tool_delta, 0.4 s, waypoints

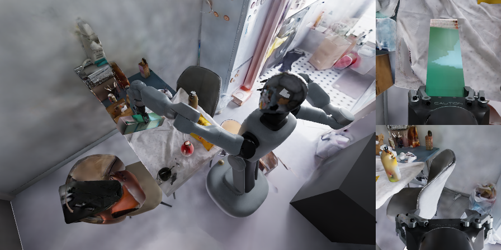R 585 982 1021, -73 57 38, 46 -1 89, 101. L -305 943 642, -14 99 -2, 69 8 -72, 72. Camera 1201, 0 84 54, 100 0 0

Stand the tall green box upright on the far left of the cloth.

L479509529489452505460
